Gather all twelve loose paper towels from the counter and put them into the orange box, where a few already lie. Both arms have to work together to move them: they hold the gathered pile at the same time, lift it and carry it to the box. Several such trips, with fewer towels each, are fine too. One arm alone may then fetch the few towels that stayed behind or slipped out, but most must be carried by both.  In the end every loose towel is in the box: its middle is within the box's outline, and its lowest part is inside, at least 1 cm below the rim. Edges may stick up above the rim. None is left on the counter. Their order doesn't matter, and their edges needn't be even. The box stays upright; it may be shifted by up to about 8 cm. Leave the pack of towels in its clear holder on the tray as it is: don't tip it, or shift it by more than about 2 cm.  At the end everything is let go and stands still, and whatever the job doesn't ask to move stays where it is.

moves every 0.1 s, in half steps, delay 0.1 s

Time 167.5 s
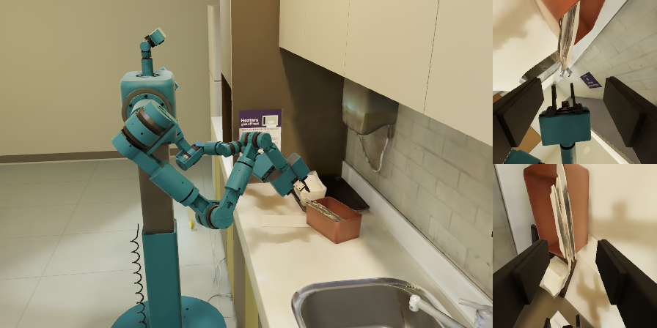C520 R553676645549581531425558467043e478671592 L541675687564522426566436538054e436679789

R477508509497506510500 L484500516
R477510509497508510500 L484500516
R476510511497508510500 L483500518
R478510513497506510507 L485502518
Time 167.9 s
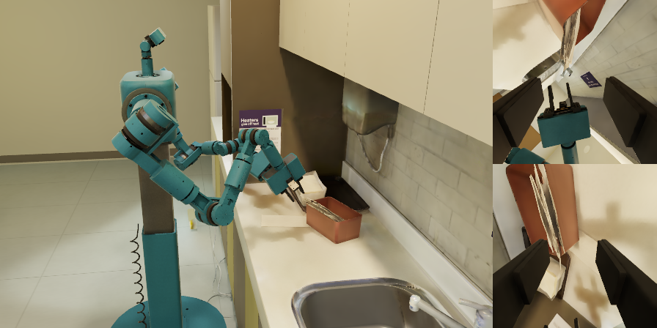C520 R547678647545586526419551470043e478671596 L538674690564522426566436538054e433680792

R478512513497506510507 L485502518
R478512513497506508500 L483500518
R480512513497504508500 L483500518
R482514514497504508500e504496501 L483500518
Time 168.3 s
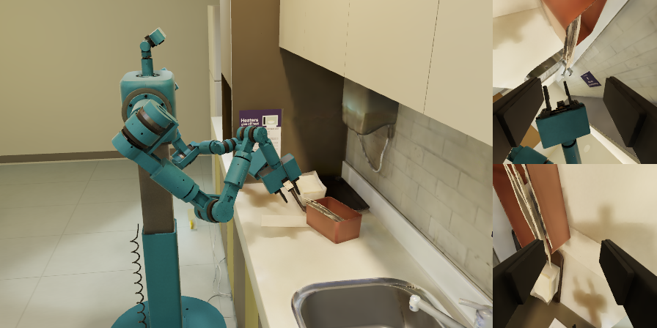C520 R543681650540589522415545473050e477670600 L534674694564522426566436538054e430681796

R484516514499506506500e505496497 L483500518
R486516512497506506500 L483500518
R486518516497504508500 L485500518
R485516518497504508500 L485500518
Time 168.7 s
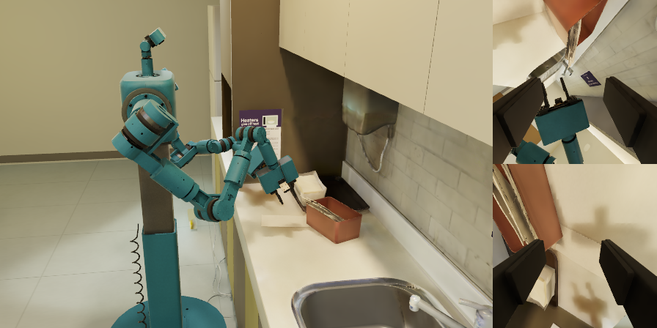C520 R540684653536591519412540476050e478670602 L531674698564522426566436538054e426682800

R486516516497506508500e506494503 L483502518
R488516516499506508500e508494497 L483502518e477506509
R488518514497504508500 L483500518
R488518516497504506500 L483500518
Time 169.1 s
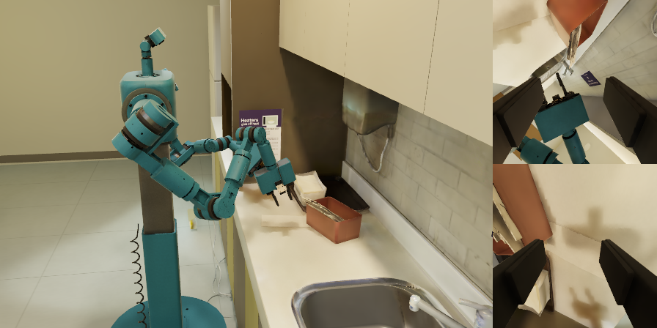C520 R537688656531594515408534479050e478669604 L527674702564522427566436538054e422682803

R486518516497504506500 L485500518
R486516516497504508500e508492503 L485500518
R487516518497506508500e512490500 L483500518
R488516514497506508500 L483500518
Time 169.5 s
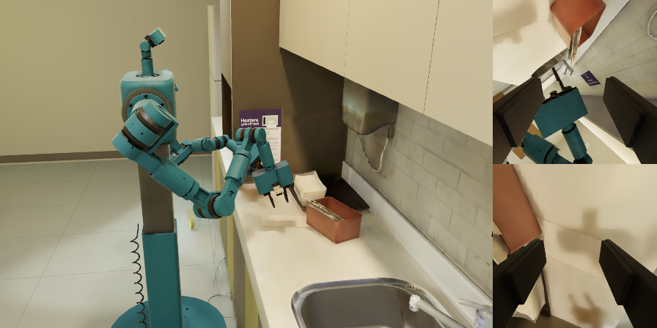C520 R533692660527596512406528482050e478668606 L523674706564522427566436539054e419682806

R488518516497504508500 L483500518
R488518516499504506500 L483500518
R486516516499506506500e508494501 L483500518
R486516516497506508500e514488500 L485500518
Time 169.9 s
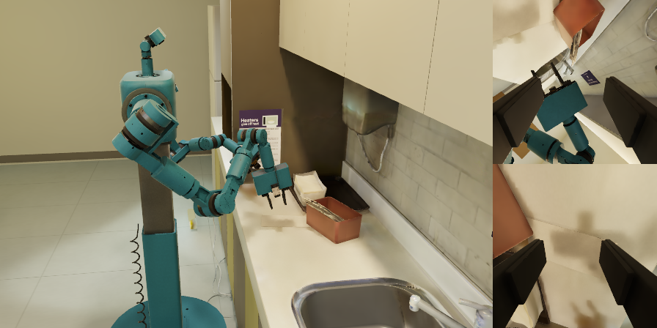C520 R530696663521597510404523486050e479667609 L520674709564522427566436538054e415682810

R488518514495504507500 L485500518
R488518516497504508500 L483502518
R487516518499504508500 L484502516
R488516516497504506500e510490501 L483500518
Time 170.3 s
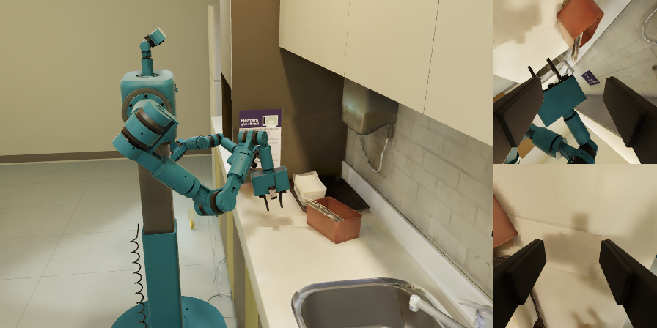C520 R528700666516598506402517489050e480666610 L516674713564523427567436538054e411682814

R486516516497506506500e514488498 L483500518
R488516512497506508500 L483500518
R488516514497504508500 L483500518
R487516518497504508500 L483500518
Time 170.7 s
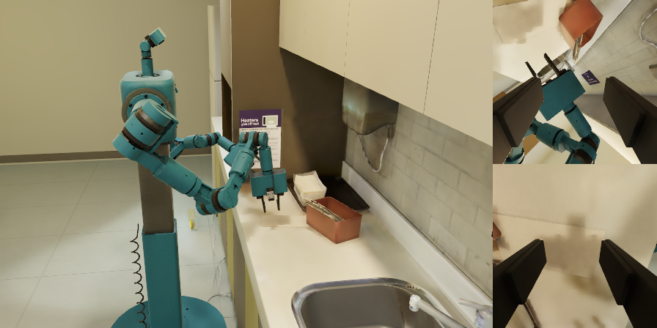C520 R525704669511599504401511493050e481664612 L513674717564523427566436538054e407681817

R487518518497506508500e512488504 L483500518
R488516516499506506500e514488500 L483500518
R488516514497504506500 L485502518
R488518514497504508500 L485502518
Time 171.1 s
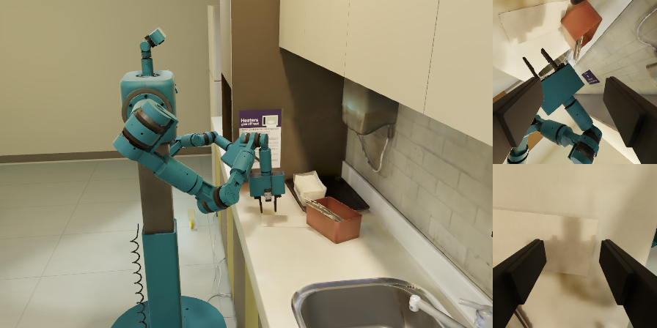C520 R522708673506600501400506497050e482662614 L509674721564523427566436538054e404680821

R488518514497504508500 L484500516
R493510509e515488496 L491500509
R495508509500502502500e520486491 L493500509
R495514507497502504500 L488500512
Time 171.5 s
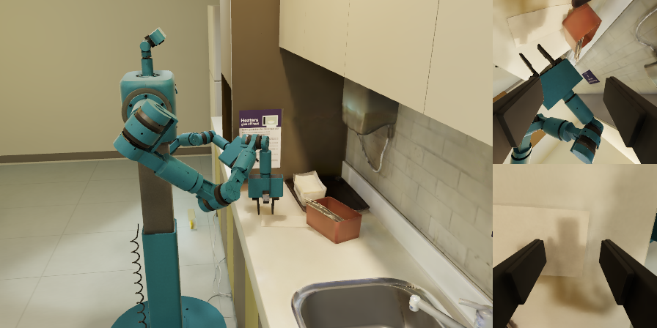C520 R520710676502600500400502499050e483661616 L507674723564523427567436538054e401679824

R495512507499502504500 L488500510
R497512508 L495500505
R497512508e511490494
R497512506e516488490
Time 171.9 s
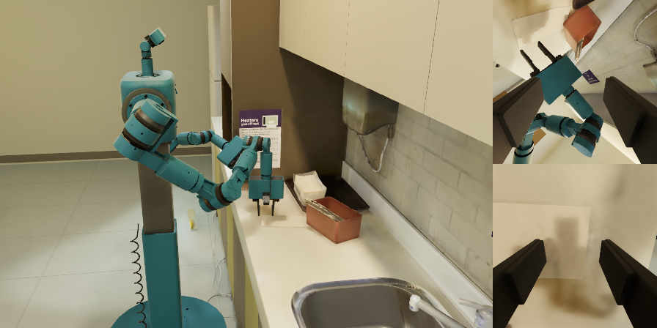C520 R519713678499600500400499500050e484660616 L505674725564523427567436538054e399678825

R500510502
R499508504
R499510504
R499510504e511490494
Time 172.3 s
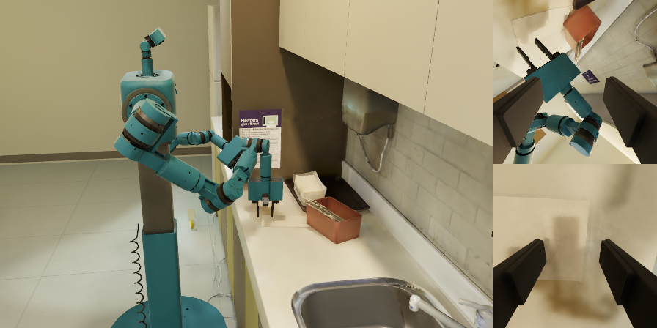C520 R520715678500600500400500500050e485659615 L505674725564523427567436538054e399678825

R497508504e515488492
R500506500
R502504502
R500504502
